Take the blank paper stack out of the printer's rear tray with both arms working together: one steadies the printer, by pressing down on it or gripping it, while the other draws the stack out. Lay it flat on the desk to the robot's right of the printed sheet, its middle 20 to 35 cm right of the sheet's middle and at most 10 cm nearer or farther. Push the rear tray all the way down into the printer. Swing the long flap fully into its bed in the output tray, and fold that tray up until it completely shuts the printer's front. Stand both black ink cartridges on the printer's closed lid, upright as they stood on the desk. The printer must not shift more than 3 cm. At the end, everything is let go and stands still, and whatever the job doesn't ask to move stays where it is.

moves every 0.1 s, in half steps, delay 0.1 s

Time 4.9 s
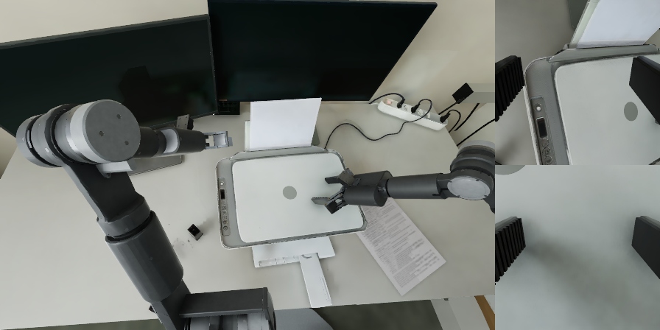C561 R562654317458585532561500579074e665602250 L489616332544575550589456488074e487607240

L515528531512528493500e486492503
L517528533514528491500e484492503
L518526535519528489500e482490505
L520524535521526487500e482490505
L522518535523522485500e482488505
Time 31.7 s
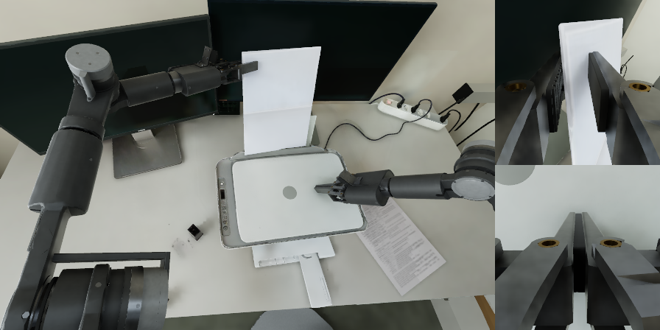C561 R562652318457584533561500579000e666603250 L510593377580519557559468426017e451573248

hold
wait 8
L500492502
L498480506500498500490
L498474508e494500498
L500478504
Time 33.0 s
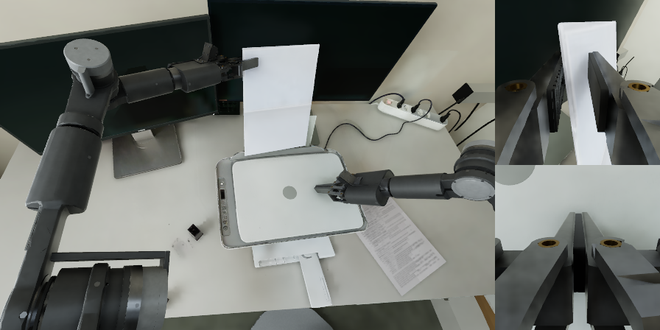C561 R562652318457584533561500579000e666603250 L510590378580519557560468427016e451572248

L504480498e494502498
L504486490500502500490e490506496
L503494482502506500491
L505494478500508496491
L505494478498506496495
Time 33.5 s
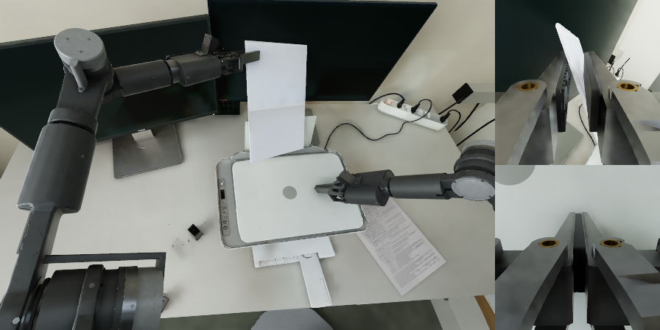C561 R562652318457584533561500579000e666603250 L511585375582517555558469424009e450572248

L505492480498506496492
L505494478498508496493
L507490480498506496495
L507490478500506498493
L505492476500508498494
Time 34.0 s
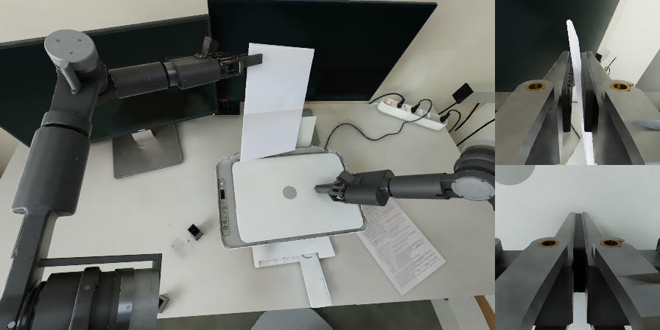C561 R562652318457584533561500579000e666603250 L513583370585515550552468421005e448573247

L505494478498508496495
L505494482498506496496
L505494488e504512498
L505492488496504496497
L505488482496506496497
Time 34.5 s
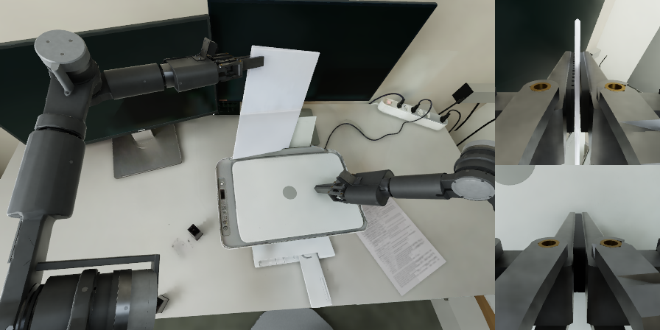C561 R562652318457584533561500579000e666603250 L513582365588514545547468418003e447575246

L505482486
L502482490
L502482494
L500478496
L500476496
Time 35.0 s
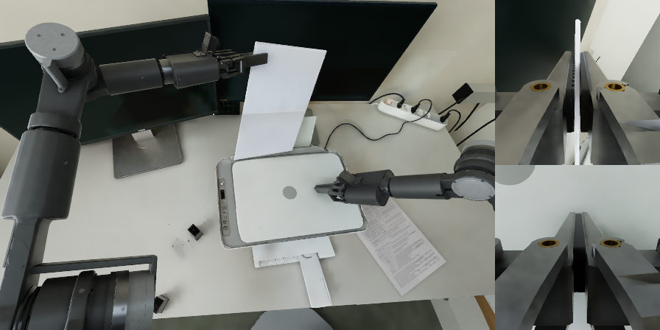C561 R562652318457584533561500579000e666603250 L515577363589513543545467417003e447575246

L500476496
L500486498
L500496498
hold
hold
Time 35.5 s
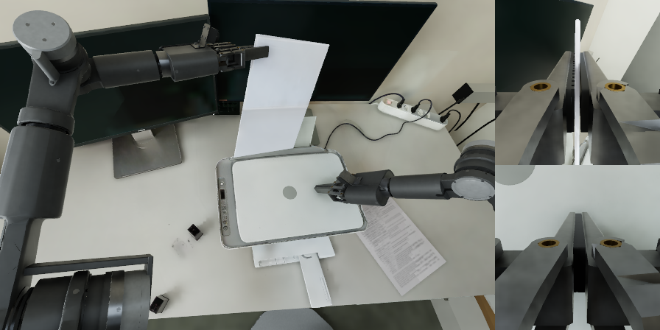C561 R562652318457584533561500579000e666603250 L514573362589513543545468417003e446574246

hold
hold
hold
hold
hold
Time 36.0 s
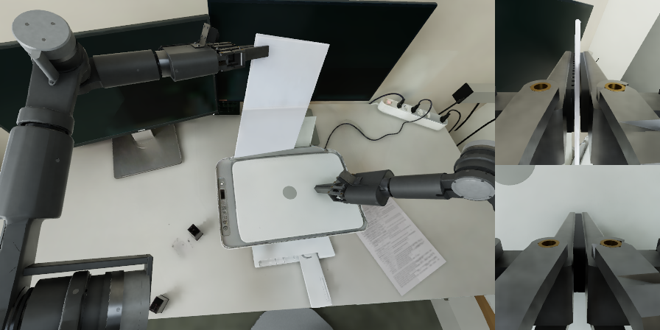C561 R562652318457584533561500579000e666602250 L514573362589513543545467417003e446574246

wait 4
R502492500498500500540
R502480500498500500540
R500472502500500500538
R500470502502500500519
R498480500500500500507
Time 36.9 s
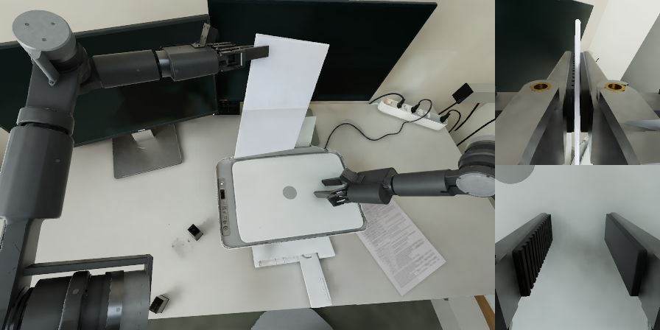C561 R563650317458585532561500579042e666601251 L514573362589513543545466417003e446574246

R500492500
R500498502
hold
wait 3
R496500498500500504500e506506498
R487502487495502514500e518518493
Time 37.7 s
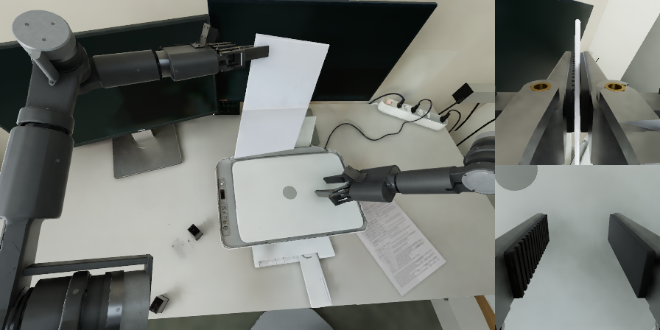C561 R563647317458585532561500579044e667601251 L514573362589513543545466417003e446574246

R477506475491504526500e533532485
R474504465486504535500e549546476
R476496455482508545500e562556467
R482486451478512551500e572564457
R492472448473514557500e578564448
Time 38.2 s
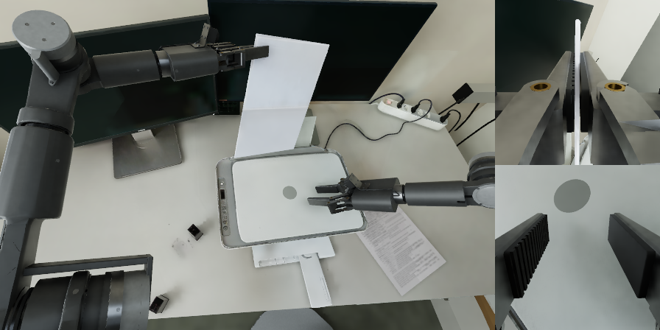C561 R554644308433570525559530575044e677610245 L514573362589513543545466417003e446574246

R508460450467518561500e587564438
R528452453465520558500e589560430
R548446462463524558500e592552422
R563444471459526556500e592544418
R577452480458526550500e586534418
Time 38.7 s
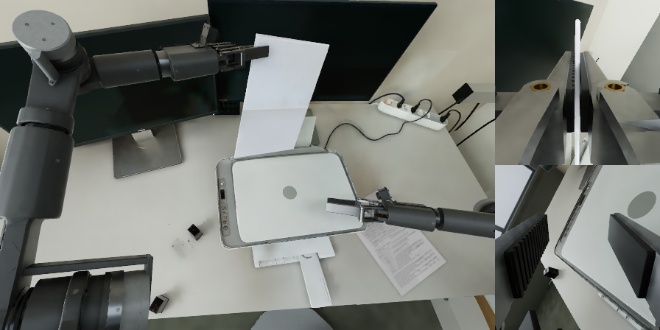C561 R558627297408528526537580546044e699625228 L514573362589513543545466417003e446574246

R585458486460526546500e582524420
R587468490462524540500e574514425
R580482496466520532500e563508435
R568490499471518525500e551502446
R552498498477514517500e538500460
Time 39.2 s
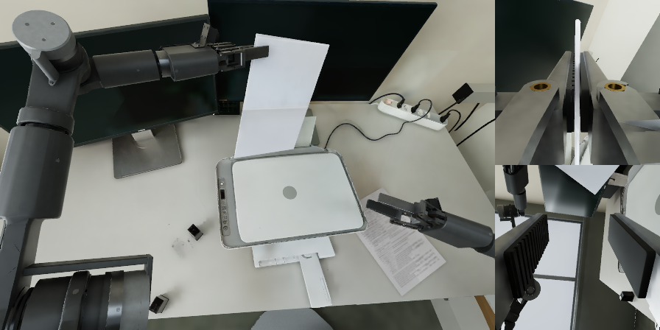C561 R579615295409502541506599508044e718630210 L514573362589513543545466417003e446574246

R530502497490506510500e521500475
R512504499e508500490
hold
hold
hold
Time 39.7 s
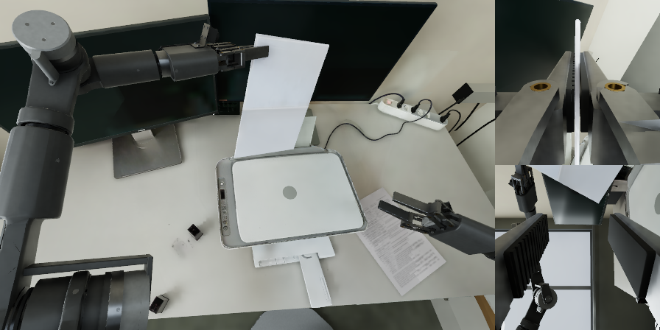C561 R585614295411500545500600501044e722630205 L514573362589513543545466417003e446575246

hold
L504502500500502498497e506500502
L516512497496502496497e512512503
L532520491490502494497e514532499
L547530486486502491497e522546497
L557540483480500489497e530562493
L563548479477500487497e537572490
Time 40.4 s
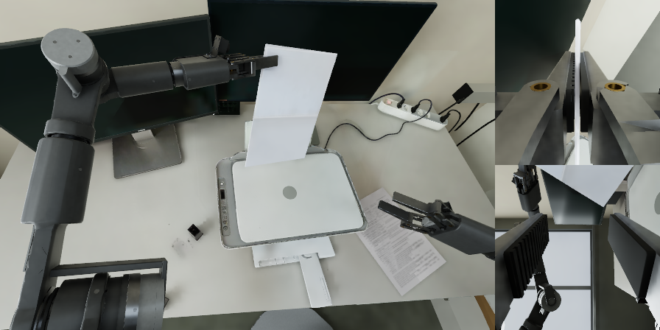C561 R585614295411500545500600501044e722630205 L521578360590512541542457420003e450582245

L565550475475500485497e545578486
L561550475473498481497e549586478
L553546474471494479497e554592468
L541548472469490477497e556598459
L529546473469488475497e558598451
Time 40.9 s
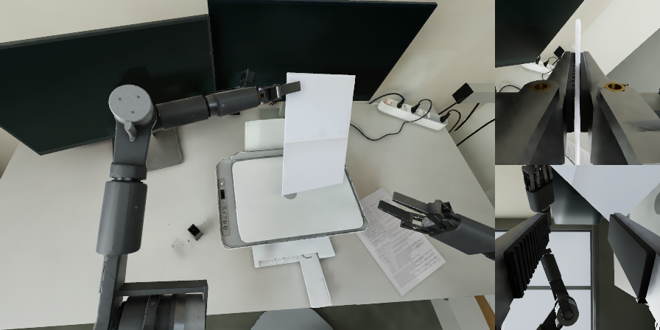C561 R585614295411500545500600501044e722630205 L536591354590508542536431438003e462603239

L515548475467484472497e561592445
L499544476467480470497e561588437
L483548475467480470497e561580433
L469546477469478473497e559570431
L459544476469476473497e555562428
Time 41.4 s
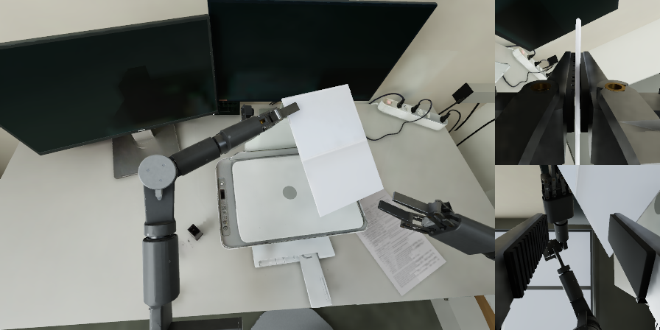C561 R585614295411500545500600501044e722630205 L535602349582501557523408469003e477625224

L453544474471476473497e551554430
L449544476475476477497e547544434
L451540476479480479497e541534444
L459534478485484483497e532526453
L467526484489486487497e524518465
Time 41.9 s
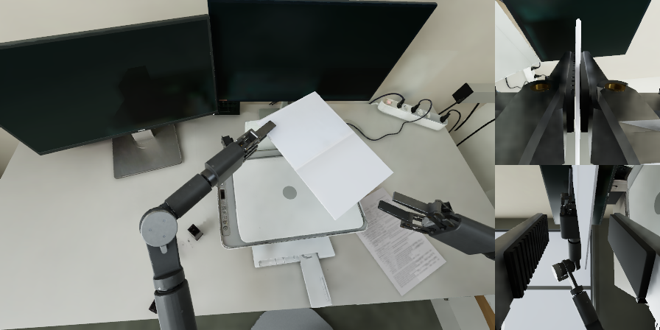C561 R585614295411500545500600501044e722630205 L521613343569500573505400495003e488637209

L480514489492492492497e515510479
L494506496e506504492
hold
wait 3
R469504517498502500500e473506521
R408506546e417514556
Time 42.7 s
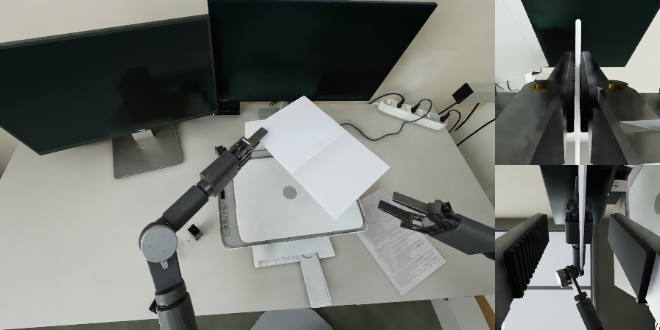C561 R584615296411500546500600500045e721631206 L518616341565500576501400500003e491640204

R390496545e403514562
R437486517e446506532
R482490501
hold
hold
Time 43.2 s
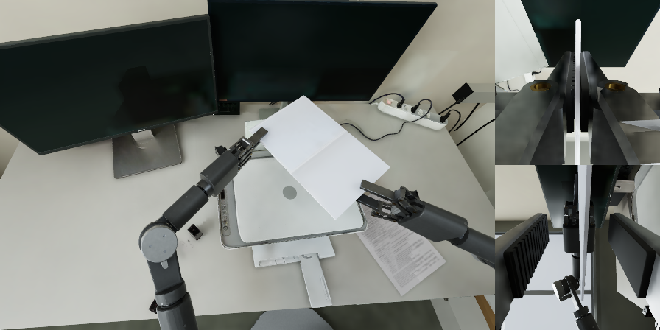C561 R569614302411500546500600500045e708632215 L518616342565500576500400500003e491640204

hold
R500502500502502500460
R500500500502502500460
R500500500500500500468
R502500500500500500488
hold
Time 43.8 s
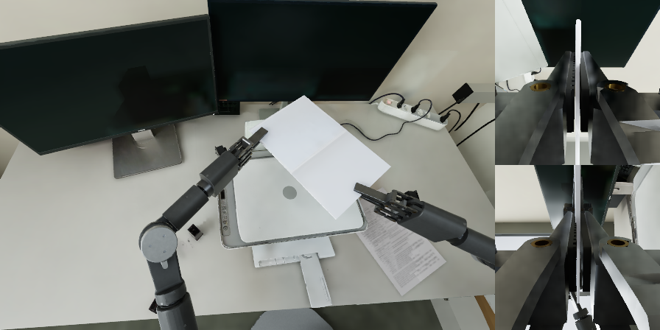C561 R569615303412500547500600500002e708633214 L518616342565500576500400500003e491640204

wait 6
L500500498500500500540
L500500500500500500540
L500500500500500500540
L500500500500500500528
L500500500500500500515
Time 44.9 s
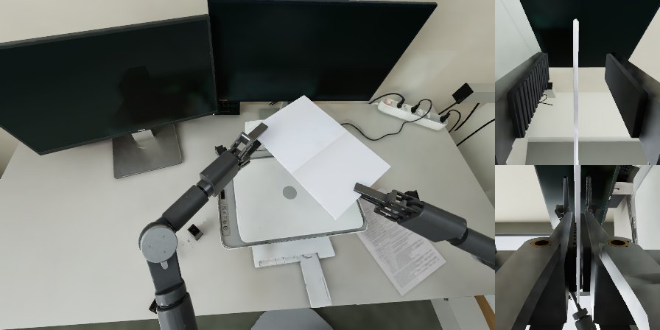C561 R569615303412500547500600500002e708633214 L518615341565500576500400500047e491640204

L500500500500500500507
hold
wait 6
R502500502e498502498
R514500509498502502498e498506492
R529500517496502504498e499512482
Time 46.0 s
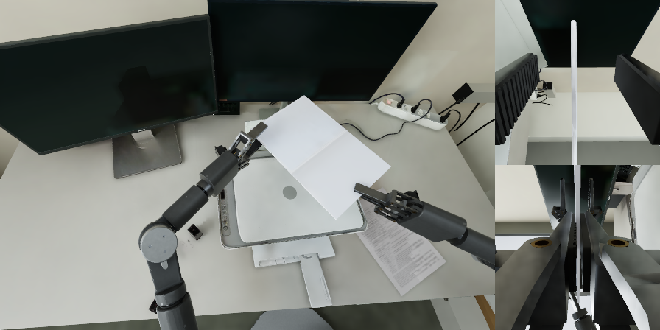C561 R570615303412500547500600500002e708633213 L518615341565500576500400500056e491640204

R545502522494504504498e497518472
R561502529492506506498e498522462
R577504530494506506498e498524454
R595510530494508506498e498526448
R609514527492508506498e501526440
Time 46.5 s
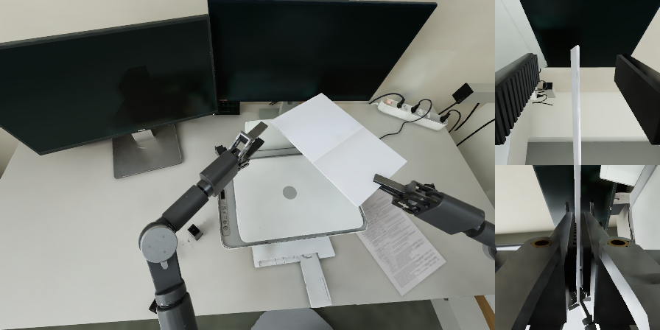C561 R585615309414499550495600494002e707638204 L518615341565500576500400500056e491640204

R623518520494510506498e501526436
R636522512496510506498e503524430
R644526501496510504498e505520430
R651526489498510500498e507516428
R649528475500510498498e509512428
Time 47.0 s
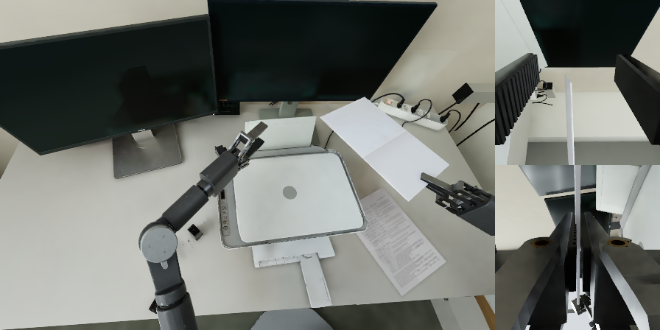C561 R619620312417497556491599491002e708644188 L518615341565500576500400500056e491640204

R648526465500510496498e509510426
R638526452500508494498e511506430
R631520448502508492498e511502432
R617518443502508490498e511500436
R601514443502506490498e511498442
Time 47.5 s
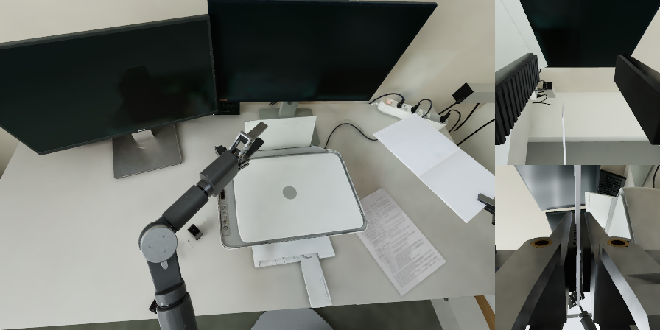C561 R656625300421500561495600493002e711646170 L518615341565500576500400500056e491640204

R583512446502504490498e510496452
R566508455502504492498e510496460
R546506464500502494498e507496470
R527504479e505498482
R510502492e500500492
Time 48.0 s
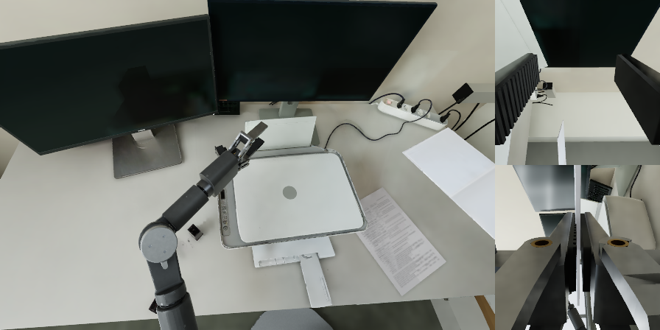C561 R673627288423505563502600495002e713645160 L518615341565500576500400500056e491640204

hold
hold
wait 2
R508512498e504498494
R531548489496500500498e515492483
R559592479490502498498e529482469
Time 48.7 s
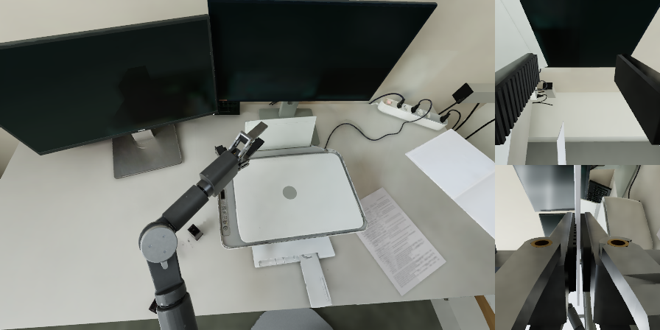C561 R676629286423505564503600496002e714644158 L518615341565500576500400500056e491640204

R584626466486502497498e542474460
R600642451484504497498e550468458
R609642441484508495498e548464456
R603628435486508493498e544464462
R587600440488506493498e535470472
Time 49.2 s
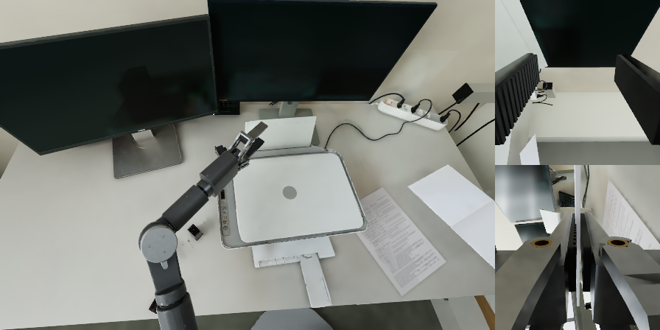C561 R700662275426514566506599486002e724637149 L518615341565500576500400500056e491640204

R554562460492504496498e523480483
R521524485e508492492
R502504496
R500500500
hold
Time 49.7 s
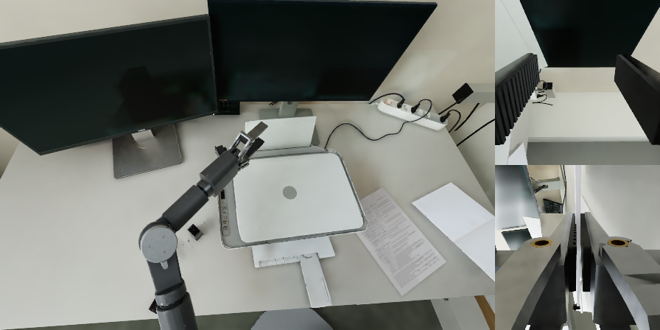C561 R709673268428519567508598481002e729634146 L518615341565500576500400500056e491640204

hold
R500508500
R500518500
R500520500498500500509
R500520500
R500520500496500498514
R500520502490500496505
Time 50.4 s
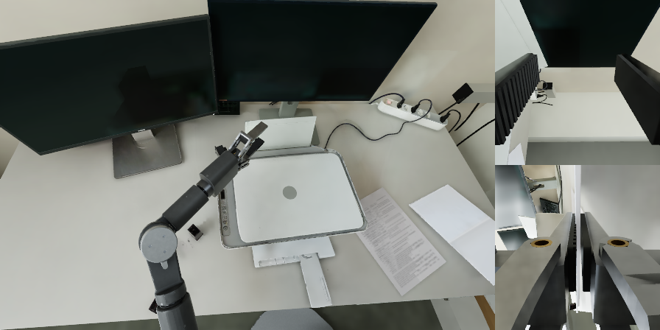C561 R709677268428520567509598480004e729634147 L518615341565500576500400500056e491640204

R500518500488500495505
R500518498488500493500
R500518498486500493507
R500518498484500493507
R500518498484500493509
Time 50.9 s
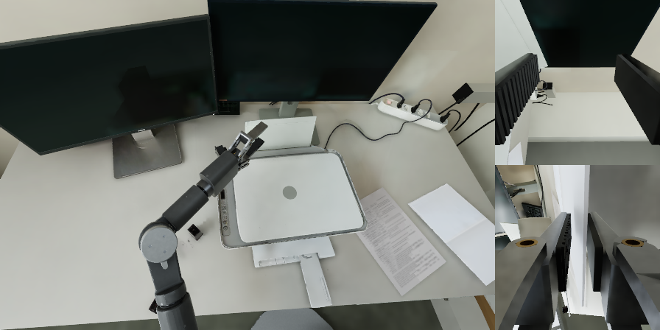C561 R709682268430531564513594469012e731632146 L518615341565500576500400500056e491640204

R498516498486498493507
R502510490492496498505
R507502482498494500500
R509502480500494500500
R509502480500494500500
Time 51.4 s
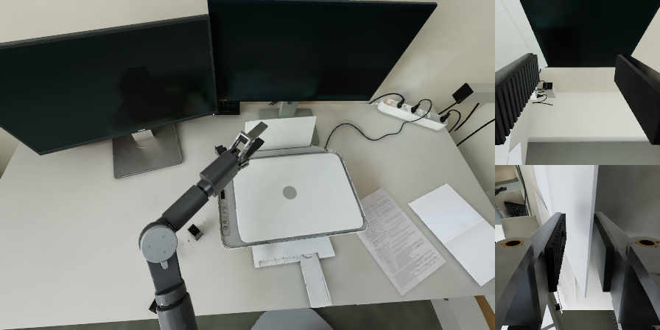C561 R710685266429538559517591462019e736629146 L518615341565500576500400500056e491640204

R509502482500494500500
R509500482500494500500
R509500480498494500500
R509502480
R506502490
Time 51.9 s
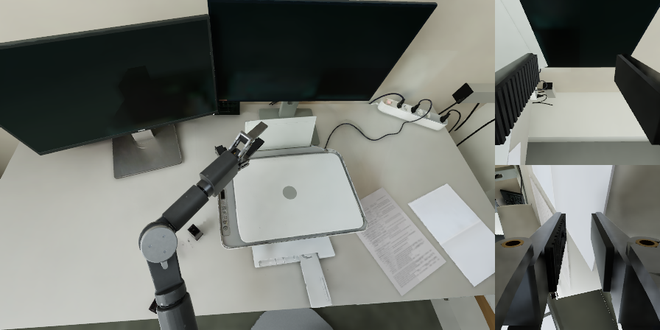C561 R712685260426538555519591463019e738627147 L518615341565500576500400500056e491640204

R504502490500496500500
R505500486
R506500490500498500500
R506494490
R507488488500498500500
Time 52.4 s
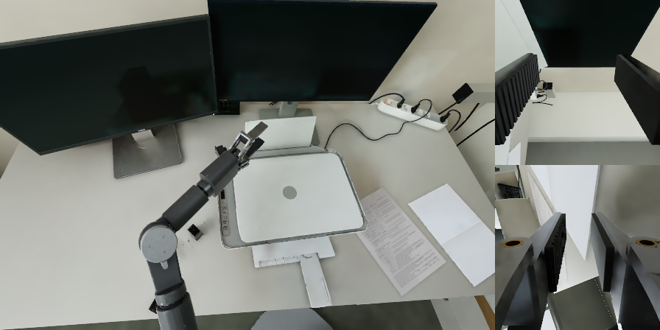C561 R713685257424538553520591463019e739626147 L518615341565500576500400500056e491640204

R505484488500492500494
R502480492498490500494
R504478496498486498483
R502478496500480498487
R504488502500488500500
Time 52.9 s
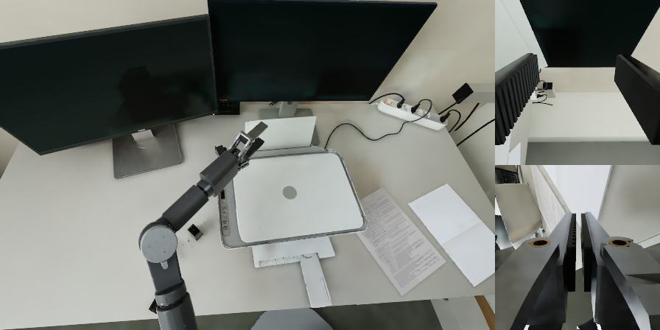C561 R713680254419539545524591465001e743622149 L518615341565500576500400500056e491640205

R504496504
hold
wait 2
L514498509498504506500e493494514
L543492530495512518500e478476547
L570482555494518536500e458450586
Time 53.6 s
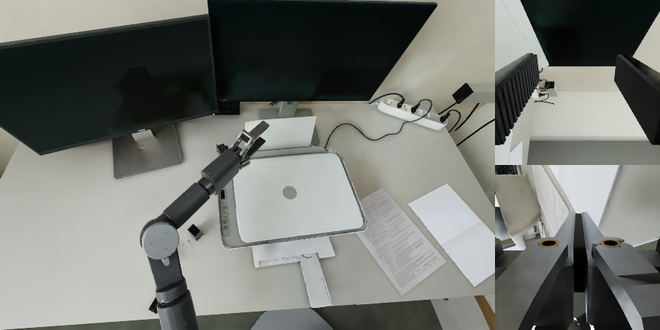C561 R714678255418539542526591466000e746621153 L520615343567503575504400501056e490637208

L571476571494518552500e445424612
L542472582493512564500e438400621
L498468586495502570500e437384615
L458458582501492568500e444382596
L439454569503488556500e455400570
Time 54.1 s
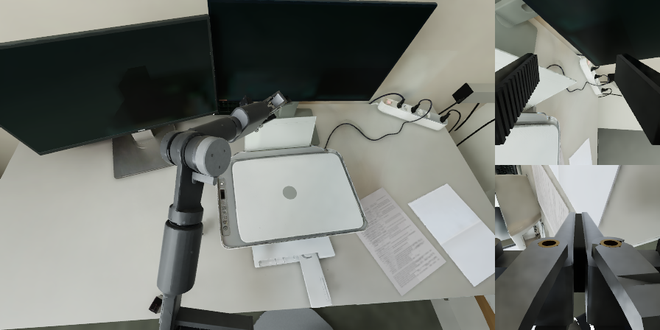C561 R714678255418539542526591466000e746621153 L528611365555548568559420509056e476615235

L452464544502492534500e472434541
L479478517503496512500e489472516
L496494504
hold
hold
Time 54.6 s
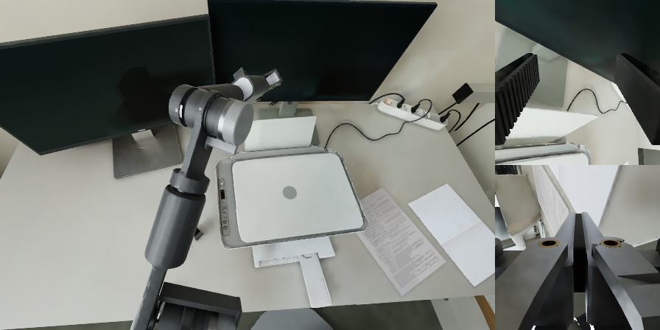C561 R714678255418539542526591466000e746621153 L522606370545554571570429510056e472603242

hold
L502508504498500504500e506494504
L505532512495500516500e525484513
L511556521493500532500e551474520
L519570521488500543500e575462527
L525566515488502551500e589452528
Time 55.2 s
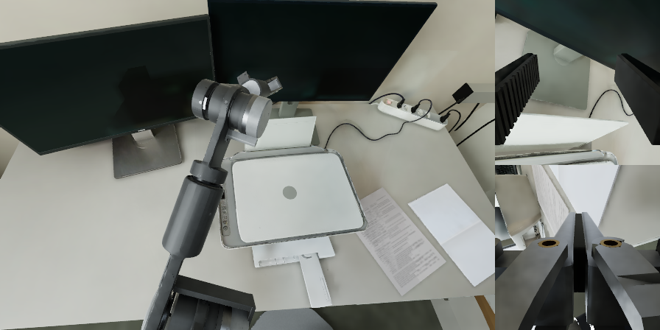C561 R714678255418539542526591466000e746621153 L521616374533565569581444514056e478600245

L530552507489504556500e593446522
L528532499491506556500e591444518
L522514493492508552500e582446512
L518500493494508542500e566454507
L514492495499506526500e540472502
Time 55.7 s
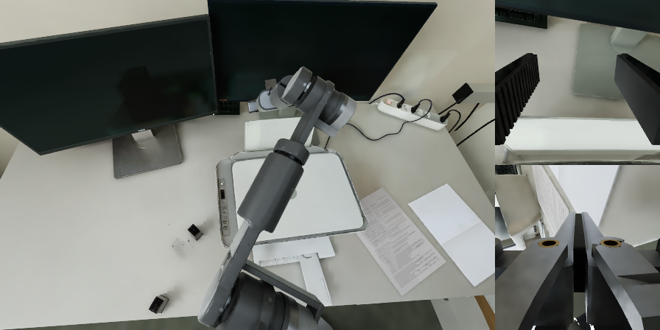C561 R714678255418539542526591466000e746621153 L523627375498579562599492514056e499588250

L512494497500502508500e516488501
L506498500
L500500500
L500500500
hold
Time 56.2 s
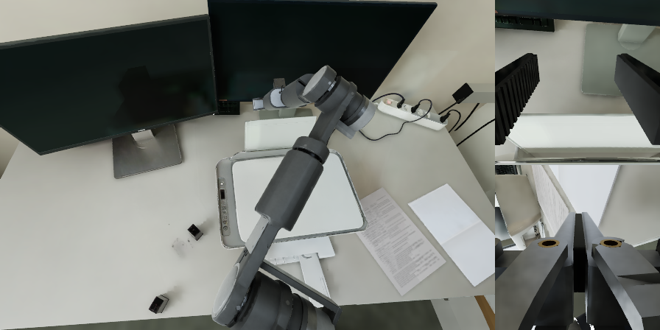C561 R714678255418539542526591466000e746621153 L525626374492579561599500512056e503585250

hold
L500512496
L500522492
L501528488
L503530488e470518501
L502530490e464514502
L488526493
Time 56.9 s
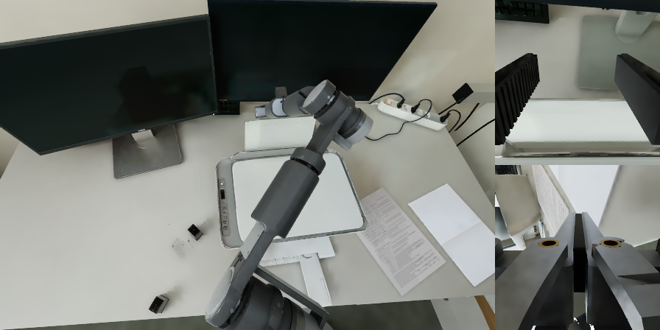C561 R714678255418539542526591466000e746621153 L527632372493579561599499512056e501589249

L494528490
L500526490
L500526490e472506503
L500526490e466504504
L490526492
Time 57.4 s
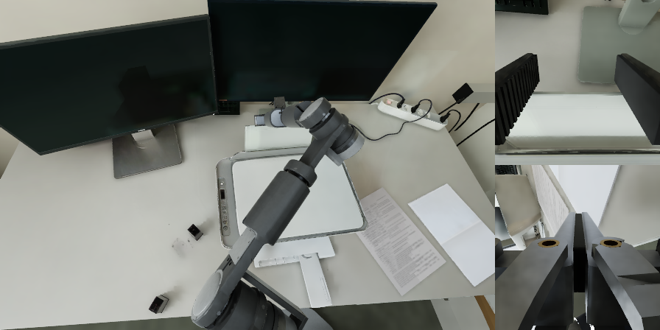C561 R714678255418539542526591466000e746621153 L527638370493579562599499512056e496594248

L496528490
L501532488
L500530490e478508499
L500530490e474504501
L492522492
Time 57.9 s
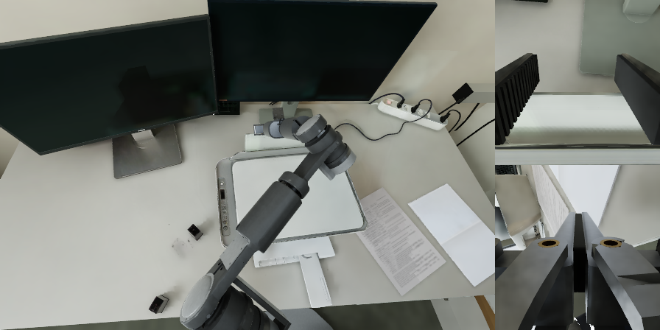C561 R714678255418539542526591466000e746621153 L527645367493579561599499512056e492597247

L496522492
L498522492
L498520492e484500501
L500518494e482496503
L494514496
